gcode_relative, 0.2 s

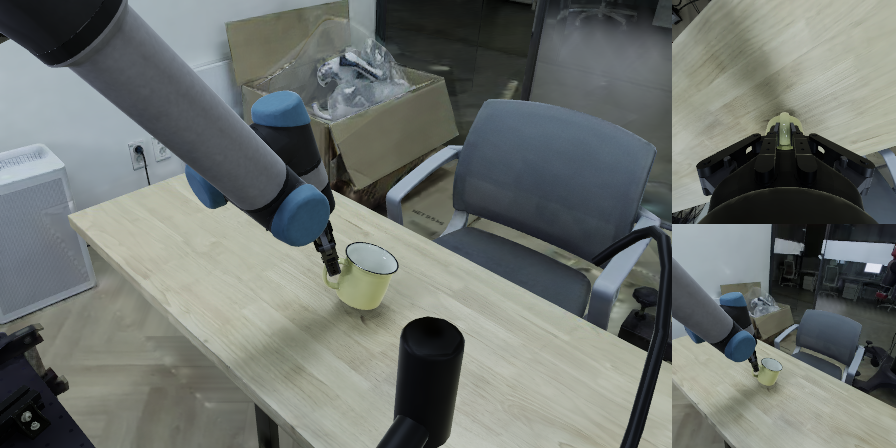R 612 28 103, 21 -15 -97, 54 84 -1, 15. Camera 37 -528 689, 61 58 -54, 69 -73 0

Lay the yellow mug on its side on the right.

G91 G1 X0.2 Y0.1 Z7.1 A2.8 B3.7 C-7.2 S0.1
